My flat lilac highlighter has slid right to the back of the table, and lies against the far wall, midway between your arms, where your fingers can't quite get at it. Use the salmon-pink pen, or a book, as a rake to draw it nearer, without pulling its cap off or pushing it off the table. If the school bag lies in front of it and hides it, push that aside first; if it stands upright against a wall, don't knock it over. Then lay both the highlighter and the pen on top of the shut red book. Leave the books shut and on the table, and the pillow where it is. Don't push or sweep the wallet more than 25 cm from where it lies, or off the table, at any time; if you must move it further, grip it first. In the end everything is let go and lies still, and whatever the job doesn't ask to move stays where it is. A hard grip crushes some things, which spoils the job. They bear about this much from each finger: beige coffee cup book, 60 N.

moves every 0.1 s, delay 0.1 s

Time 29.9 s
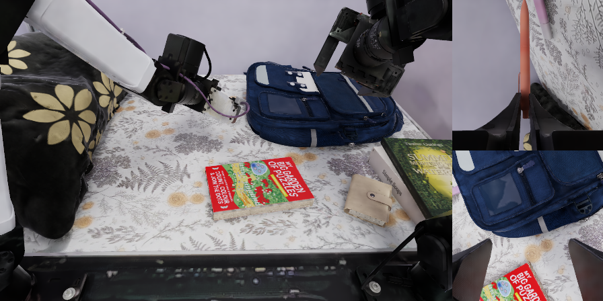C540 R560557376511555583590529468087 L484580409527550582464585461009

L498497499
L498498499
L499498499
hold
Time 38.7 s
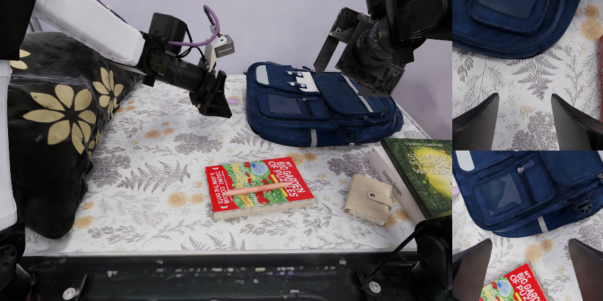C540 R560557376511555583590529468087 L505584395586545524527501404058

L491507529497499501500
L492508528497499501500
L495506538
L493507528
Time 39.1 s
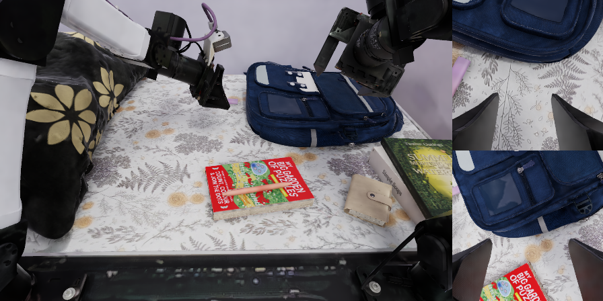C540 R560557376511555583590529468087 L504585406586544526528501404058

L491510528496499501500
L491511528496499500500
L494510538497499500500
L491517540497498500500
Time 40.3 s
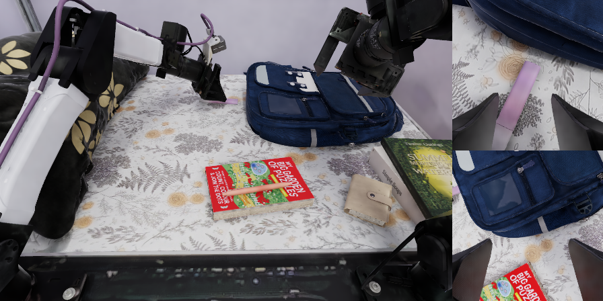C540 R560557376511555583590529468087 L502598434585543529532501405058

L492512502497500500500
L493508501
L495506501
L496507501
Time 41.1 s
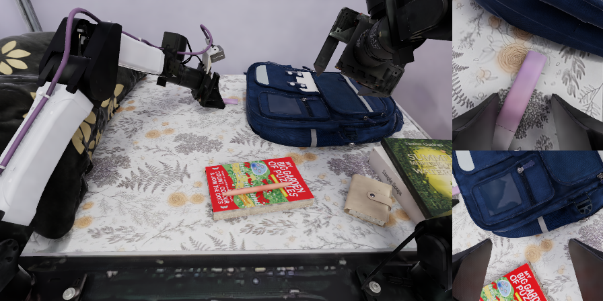C540 R560557376511555583590529468087 L501604435585543529532499405058

L495503501
L495503501
L495503501
L495503501
L495503501
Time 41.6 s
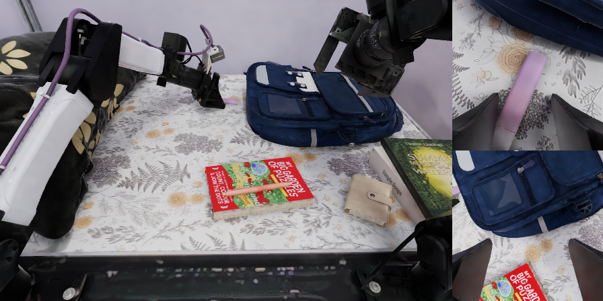C540 R560557376511555583590529468087 L501604435586543528532500405058

L496503501
L496503500
L498503499
L499503498
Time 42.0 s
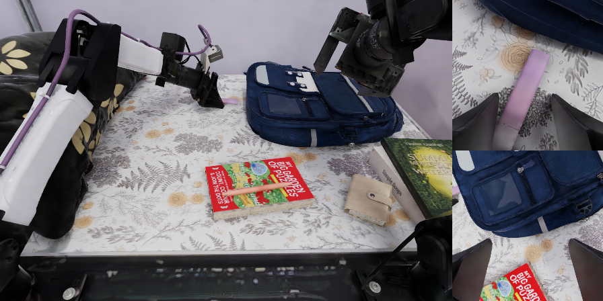C540 R560557376511555583590529468087 L500604436586542529532500405058

L499503498
L499503498
L499503498
L499503498
L499503498
L499503498
L499503498
L499503498
L499503498
L499503499
L499503499
L499502499
L499502499
L499502499
L499503499498499501477
L500503499498499501477
L500503499498499501475
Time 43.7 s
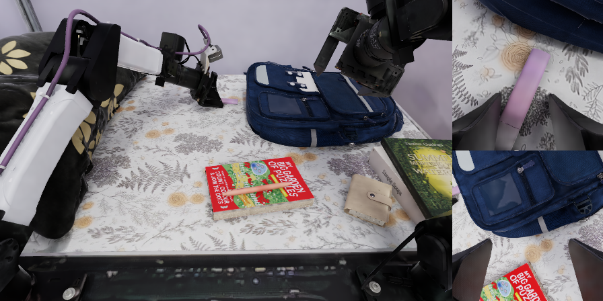C540 R560557376511555583590529468087 L500604436586543528532500405045

L501503499499499501491
L501503499499500500489
L501503498499500500494
L501503499499500500472
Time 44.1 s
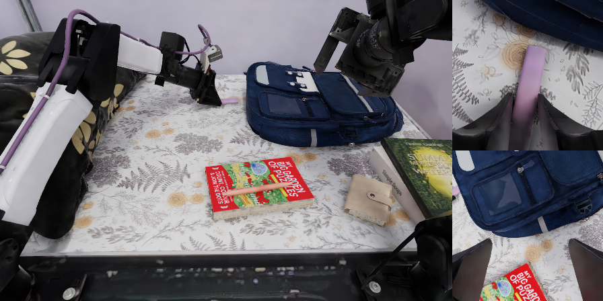C540 R560557376511555583590529468087 L499604436585543529532500405027

L501503499499500500475
L501503499499500500477
L501503499499500500477
L501503499499500500477
L501496499
L501488499
L501478499
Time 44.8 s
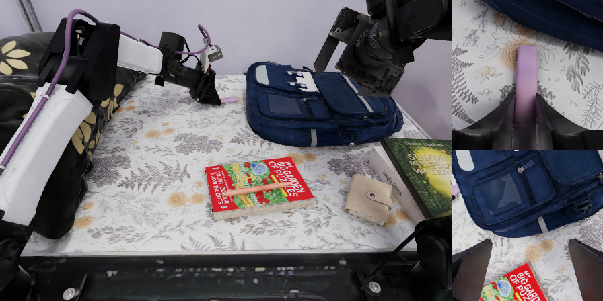C540 R560557376511555583590529468087 L499604436585544528532499405024

L501467499
L502468500
L502468502503500499490
L503469504505500498490
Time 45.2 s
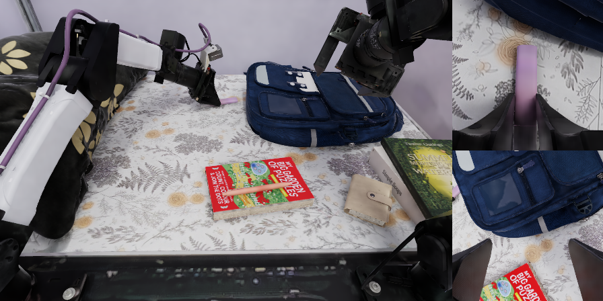C540 R560557376511555583590529468087 L499604434585546526532495405023

L503469505506500498490
L503468505506500498490
L503469505506500498490
L503469506506500498490
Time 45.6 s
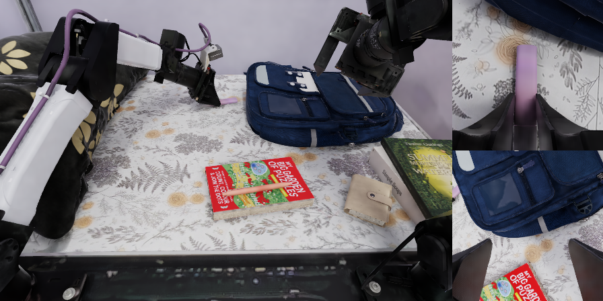C540 R560557376511555583590529468087 L499604434584547526533494406023

L504470507507500497490
L505471508508501497490
L505474508508501497490
L504482507507501497490
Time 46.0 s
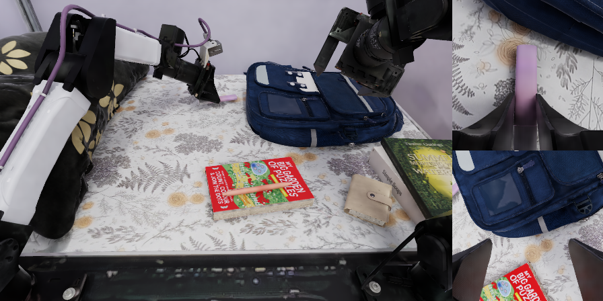C540 R560557376511555583590529468087 L499600434584547527533494406023

L503491506505501498490
L502498504503501499490
L501502501
L501502500
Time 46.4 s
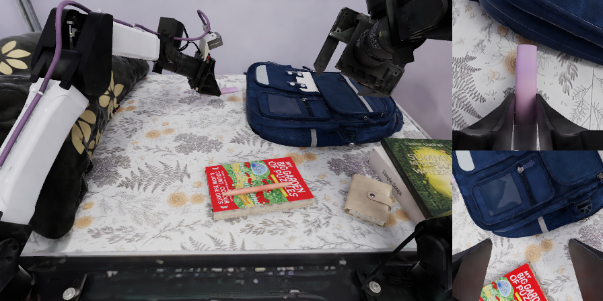C540 R560557376511555583590529468087 L499596436585545529533498406023

L501503500
L501503500
L501503500
L500504499
L500506499
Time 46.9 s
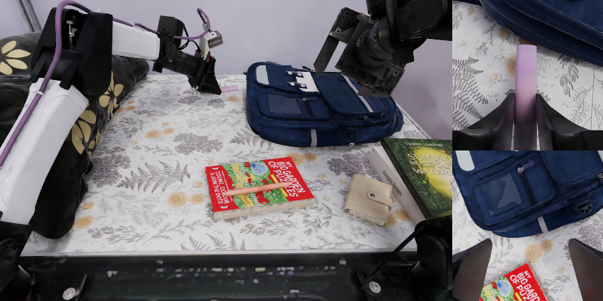C540 R560557376511555583590529468087 L499595436585544529533499406023

L500507498
L500507498
L500507498
L500507498
L500507498
L498489485
L495471472499502500490
L496459455499503500490
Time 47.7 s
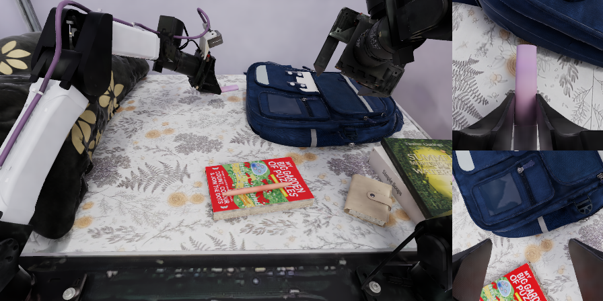C540 R560557376511555583590529468087 L499594436585544529533499406023

L498436448503503499490
L503435464507503497490
L508443466508503497490
L508462467506503498490
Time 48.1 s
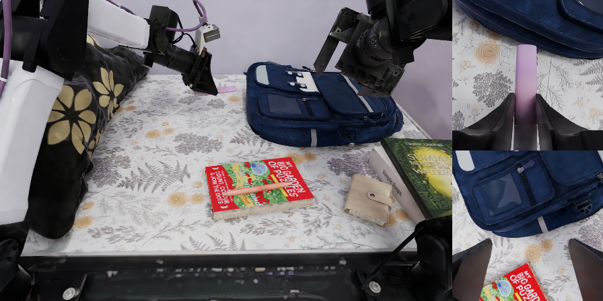C540 R560557376511555583590529468087 L498584421585546526531496405023

L504482456
L502488466
L504482467
L505477467504499498490
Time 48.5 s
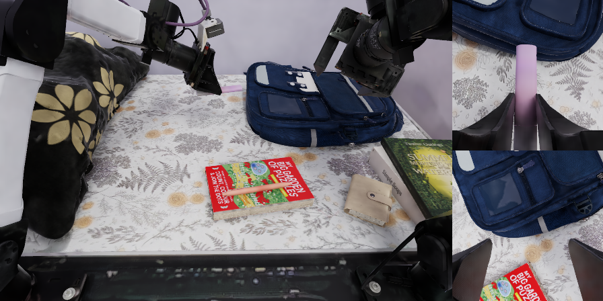C540 R560557376511555583590529468087 L501581410586546522527496404023

L505479459503499499490
L504480470503498499490
L505481472503497499490
L504487470502496500490
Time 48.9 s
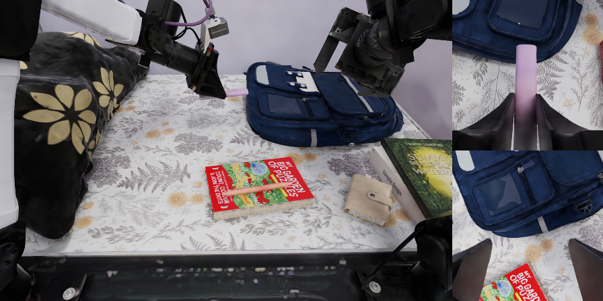C540 R560557376511555583590529468087 L503577399587545519523497403023

L504493460500496501490
L501492472501495500490
L505491471502496500490
L505494471503495499490
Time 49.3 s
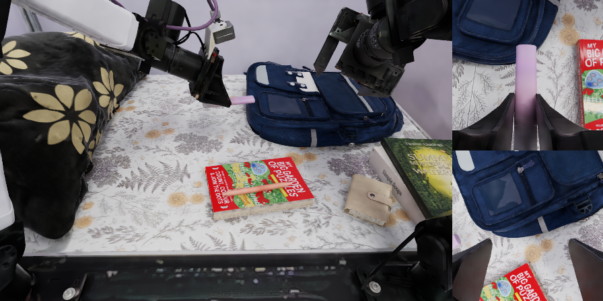C540 R560557376511555583590529468087 L507576387588544517521497402023

L505500463501495500490
L502498474501495500490
L506498475502495500490
L506501475503495499490
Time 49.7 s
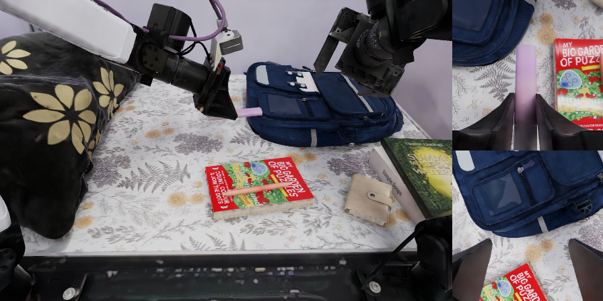C540 R560557376511555583590529468087 L510577376588545515519497402023

L505508467502494500490
L504505476501495500490
L507506478502495499490
L507510482503494498490
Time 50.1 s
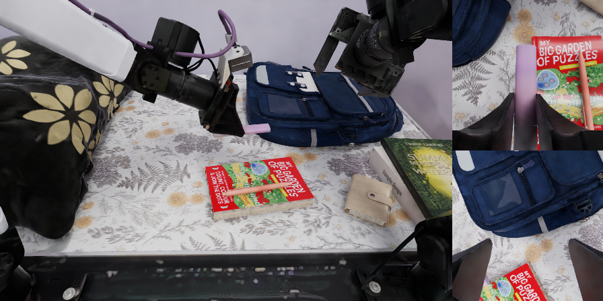C540 R560557376511555583590529468087 L513580365588546514517497401023

L507518476502494499490
L509523477502495499490
L510520484503495498490
L507519493503494497490
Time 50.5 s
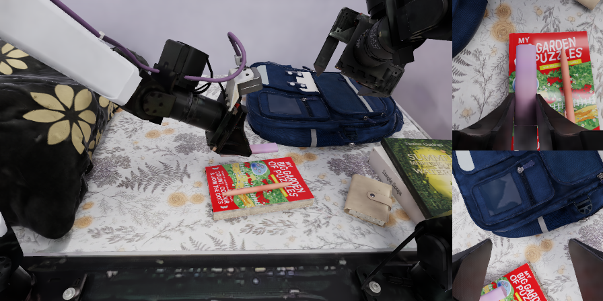C540 R560557376511555583590529468087 L517586355588546512515498401023

L503519499501493499490
L500521502500493500490
L498519503500493500490
L498519502500494500490
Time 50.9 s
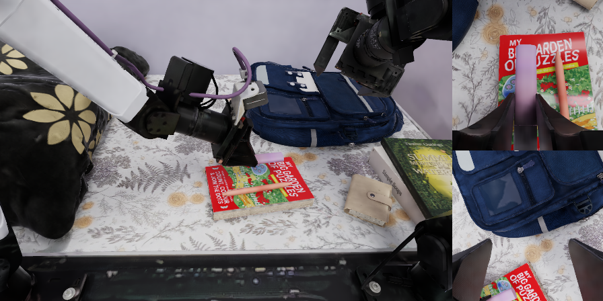C540 R560557376511555583590529468087 L519591354589544514515500401023

L497519501500495500490
L496515502499495501490
L496513503500494501490
L495513502499494501490
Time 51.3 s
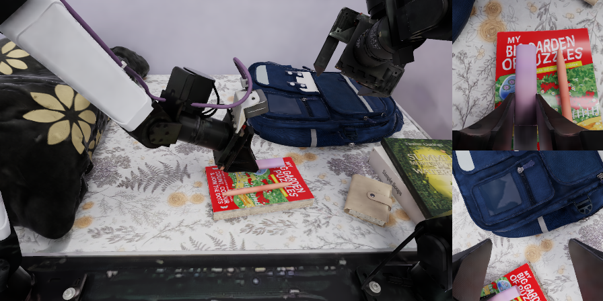C540 R560557376511555583590529468087 L520594353589544514515500401023

L495516502499494501490
L494519502499495501490
L494516502499495501490
L494512502499495501490
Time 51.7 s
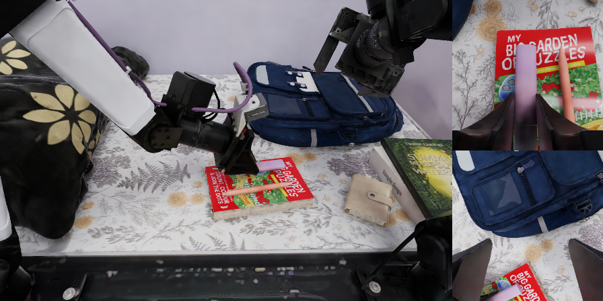C540 R560557376511555583590529468087 L520596354589543514516500401023

L494507502499495501490
L494506502499495501490
L493507501499495501490
L493507501499495501490
